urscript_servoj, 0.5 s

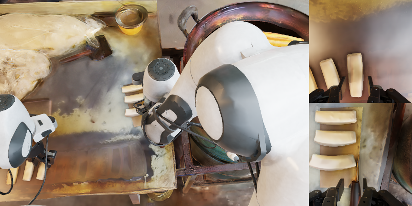R joints 13 22 11 -142 -27 171 30, 447 -15 49, 15 6 -99, 32 -95 -1, 38. L joints 8 8 16 -171 16 170 12, 240 356 26, -15 1 -99, -8 -100 0, 44. Camera -3 -42 970, 47 3 -88, 6 -100 0
servoj([0.2248, 0.3861, 0.1844, -2.4743, -0.4702, 2.9931, 0.5204]) # right
rq_move(146) # right
servoj([0.1452, 0.1357, 0.2728, -2.9839, 0.2755, 2.9729, 0.2159]) # left
rq_move(131) # left

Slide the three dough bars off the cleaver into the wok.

servoj([0.2460, 0.3863, 0.1619, -2.4771, -0.5048, 3.0038, 0.5582]) # right
servoj([0.1774, 0.1123, 0.2537, -3.0018, 0.2581, 2.9892, 0.2412]) # left
rq_move(132) # left
